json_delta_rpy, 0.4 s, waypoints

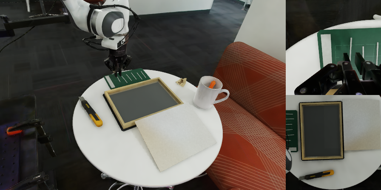R 561 283 35, -1 0 -100, 100 0 -1, 17. Camera 326 -390 551, 37 64 -67, 90 -43 9

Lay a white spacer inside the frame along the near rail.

{"arm": {"position": {"x": 2.7, "y": 1.0, "z": -14.0}, "rotation": {"roll": -0.2, "pitch": -0.4, "yaw": 0.2}}}
